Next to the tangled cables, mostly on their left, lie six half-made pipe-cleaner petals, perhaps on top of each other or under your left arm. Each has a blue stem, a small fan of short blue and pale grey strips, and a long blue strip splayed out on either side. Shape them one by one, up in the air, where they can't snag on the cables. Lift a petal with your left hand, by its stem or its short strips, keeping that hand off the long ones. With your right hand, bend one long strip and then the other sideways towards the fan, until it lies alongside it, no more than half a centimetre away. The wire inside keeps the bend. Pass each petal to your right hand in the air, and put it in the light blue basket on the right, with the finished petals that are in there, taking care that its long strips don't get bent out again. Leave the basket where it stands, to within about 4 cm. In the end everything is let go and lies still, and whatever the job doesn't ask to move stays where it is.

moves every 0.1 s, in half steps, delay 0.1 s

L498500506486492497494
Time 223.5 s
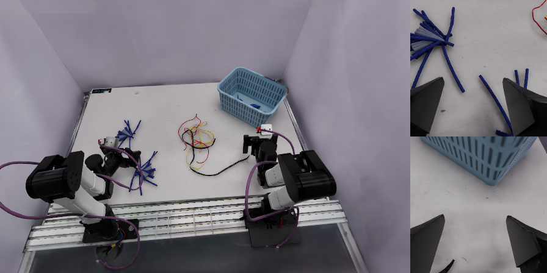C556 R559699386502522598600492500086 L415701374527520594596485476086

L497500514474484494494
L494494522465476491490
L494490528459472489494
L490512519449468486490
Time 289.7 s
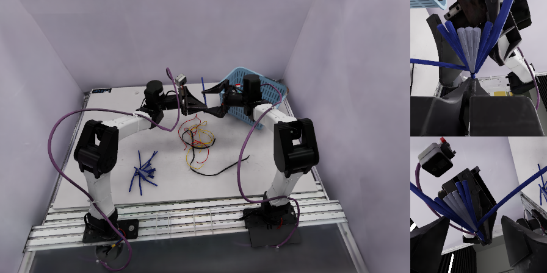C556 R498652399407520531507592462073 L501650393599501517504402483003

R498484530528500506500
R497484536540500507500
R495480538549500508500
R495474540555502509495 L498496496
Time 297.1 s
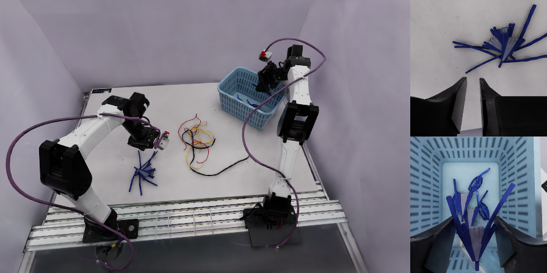C556 R563672444439562549561497579052 L439683364523597497469504405020

R489580489479498486500 L434558468503532536500
R489574487479498488500 L442558471501526530500
R487572487481498488500 L448558472498522526500
R487568487481498490500 L456556472496518520500
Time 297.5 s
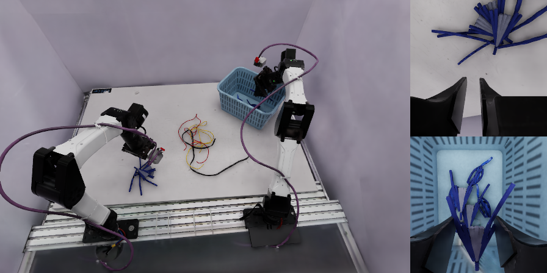C556 R563681444444569546561497579052 L431689360508600502456505410020

R487560487483496493500 L460552475495514516500
R487550487484496495500 L468542477493510511500
R489548487484496495500 L472540478491508509500
R487540487486498497500 L474538478489504509500
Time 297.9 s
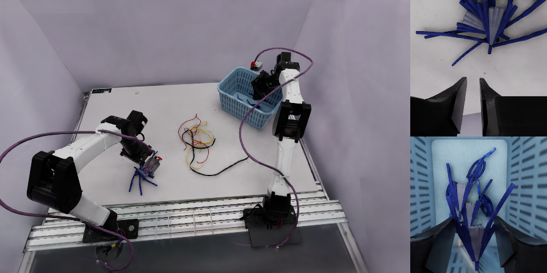C556 R563687444447574542561498579052 L428694359503600505450506414020

R485532489488496497500 L472542474487502509500
R485528487490496499500 L476538472485502507500
R485530487490496499500 L474538470485502507500
R485534487488496499500 L474536470485500507500
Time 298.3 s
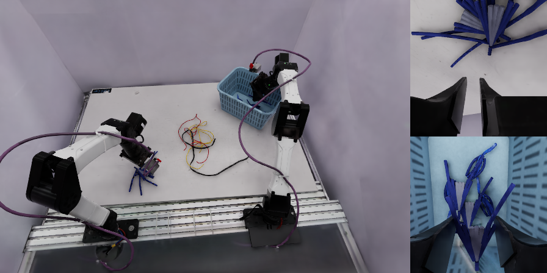C556 R563689444449576541561498579052 L427696359503600506449506414020

R485538487488496497500 L475540468483500507500
R483540487488496499500 L475538468483500507500
R485534487488496499500 L479534468484500505500
R485528487490498501500 L481530468483502507500
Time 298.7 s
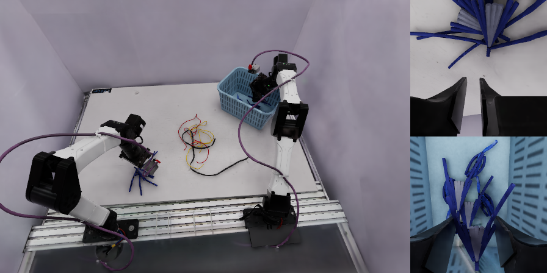C556 R563691444451577540561498579052 L425698359503600506449507414020

R487526487490498501500 L483528468483502507500
R485524485490498503500 L483526468483502507500
R485522487490496503500 L483526468483500507500
R485522487492496503500 L484524471486500505500
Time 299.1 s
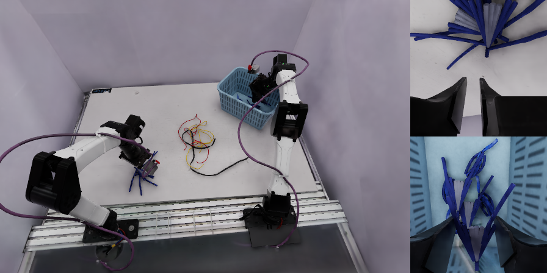C556 R563691444451578540561498579052 L425699358502600506449506414020

R489520487492498503500 L488518477488500505500
R493510491 L493514483490500503500
R497502494 L497508490492500501500
R498500496 L497506492494500501500
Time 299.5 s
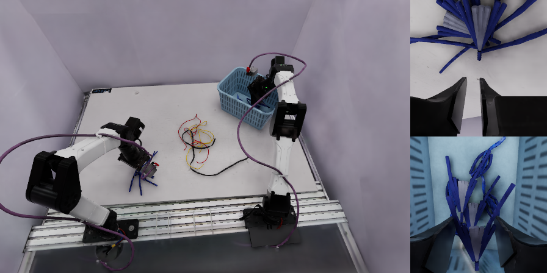C556 R561694443451579537560501580052 L423701357501600502449502414020

R498496498 L499502494
R498496498
R498496498
R498496498
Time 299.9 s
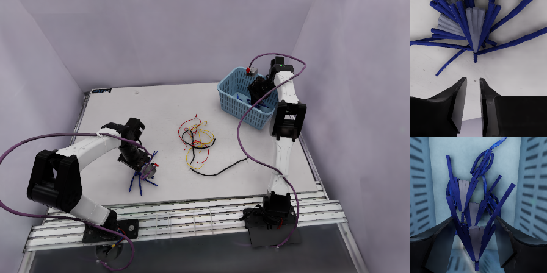C556 R561695443451579536560501580052 L423702356500600500449500414020

R498496500
R500492502
R500492502
R502492502
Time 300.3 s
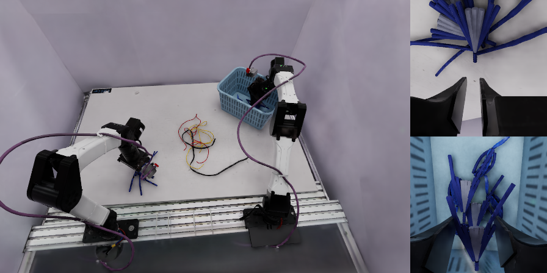C556 R561695442450579535560502580052 L423702355500600500449500414020

R502492502
R502492502
R502492502
R502492502
R502492502
R502492502
R502494502
R500502502500500498500 L500510502500502500500
R500510502498500496500 L500518502500506500500
R500518504499500494500 L498526502500508500500
R500526504497500492500 L498534500500508500500
R498534504495500492500 L500534504502506500500
R498542504495500490500 L501532508
R498548504493500487500 L501528510
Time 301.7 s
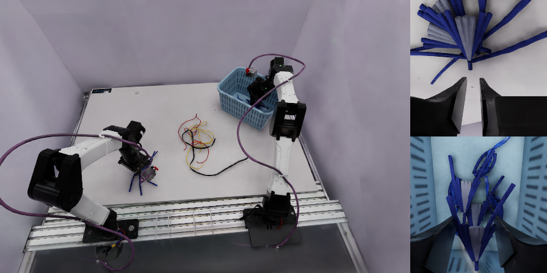C556 R560695442450579535560502580052 L422705354500600498447498415020

R501554506493500487500 L501526510
R504554504493500489500 L501520510
R506558504491502489500 L501516506
R506560504491502489500 L504514504
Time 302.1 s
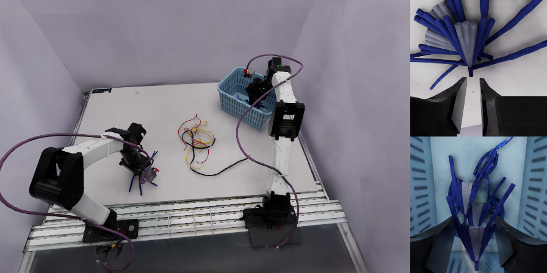C556 R559696442452581535560501580052 L423708354500600498446498416020

R503556506493500491500 L502512502
R501554506493500491500 L504510500
R501552506493500489500 L502510498
R503548508495500490500 L502510496
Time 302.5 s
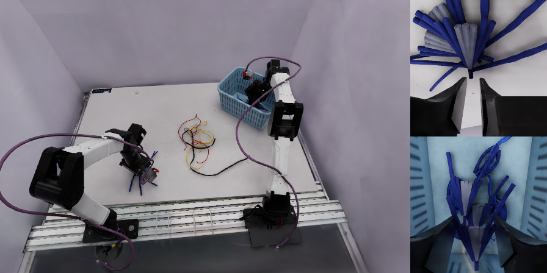C556 R560700442453582532560502580052 L422709354500600499446499416020

R503542508497500492500 L502508498
R503534508497500492500 L504504502
R505532508499500492500 L506502504
R505532508499500492500 L506502504
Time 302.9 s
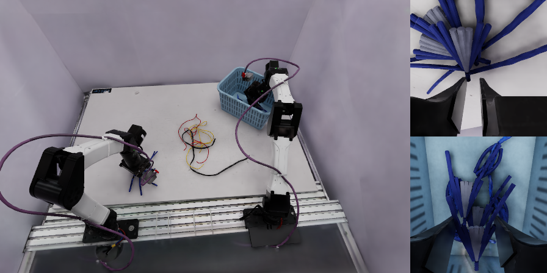C556 R559702442454583532560503580052 L422710353500600498446498416020

R503532506499500494500 L506502504
R501530506497500494500 L504502504
R502524502 L504500502
R502514502
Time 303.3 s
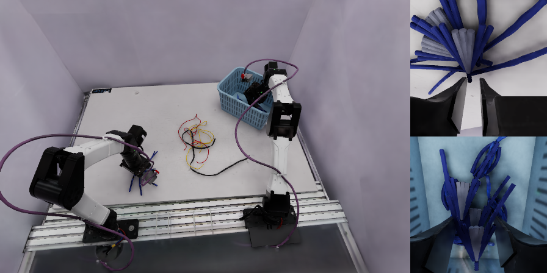C556 R560705443456584531560502580052 L423710354500600499446499416020

hold
R502488500
R500486500
R500490498
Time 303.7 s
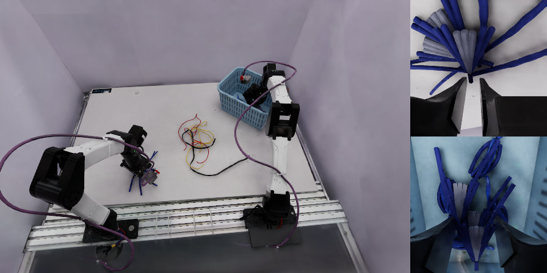C556 R560707443457585530560502580052 L423710354500600499446499416020

R500490498
R500492498
R500492498
R500494498
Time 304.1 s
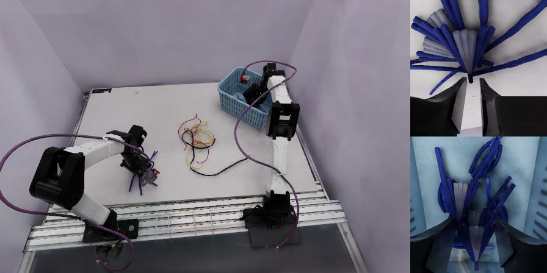C556 R560707443457585530560502580052 L423710354500600499446499416020

R500496498
hold
hold
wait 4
R500496500
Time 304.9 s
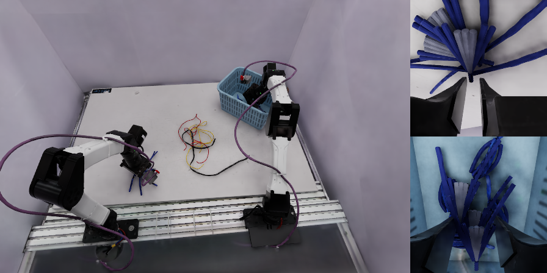C556 R560707443457585530560502580052 L423710354500600500446500416020

R500492502
R500490504
R500492504
R500492504
R500494504
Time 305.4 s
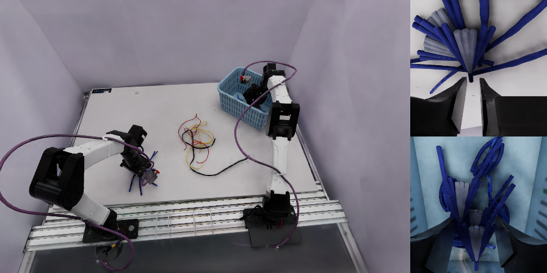C556 R560707442457585530560502580052 L423710354500600500446500416020

R500496502
R500496502
R500496502502500502514 L500502500500500500495
R500498502502500502508 L500504502500500500495
R500500502502500502505 L498504500500500500480
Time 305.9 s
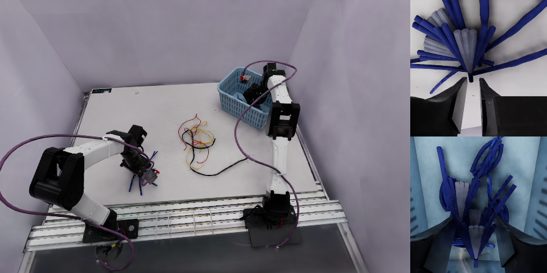C556 R560706442457585530560502580058 L423710354500600500446500416017

L498502500500500500484
R498504498 L500502500500500500491
R498506498
R500504498
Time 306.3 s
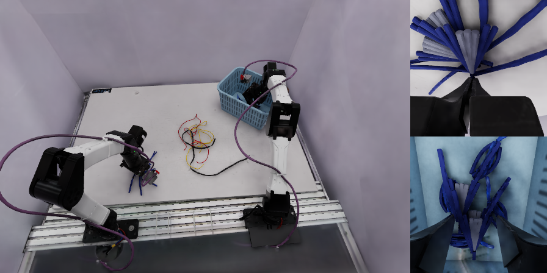C556 R560706443457585531560501580059 L423710353500600499446499416003

hold
R502478498504500504500 L500470502498500498497
R502452496507500509500 L500440502
R504416494513500517500 L504400504491488489497
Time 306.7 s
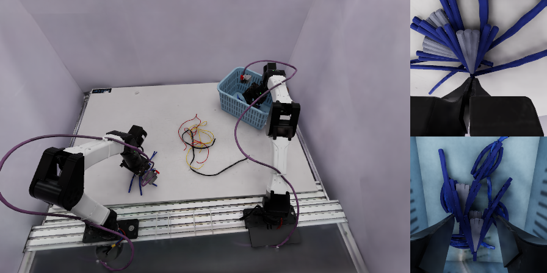C556 R559705442456584531559502581059 L423709353500600499446499416003

R508386497520500524500 L507368507483478483497
R512370495523502532500 L526376504474470472497
R513370491523500536500 L541400493467464465497
R507386491521500536500 L556440483463466463497
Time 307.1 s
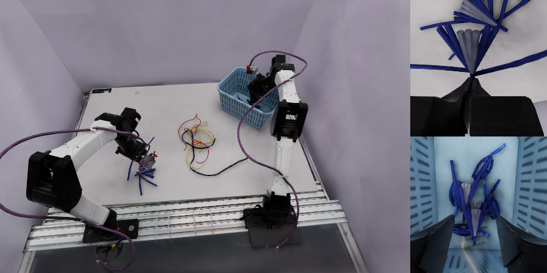C556 R561688443447575540560499580059 L425690360508600502453505412003

R499400492517498536500 L564464483463468463497
R493422493513498531500 L557474487469472467497
R487424491509498535500 L564470499475470466497
R485416487509500539500 L570468508477468462497
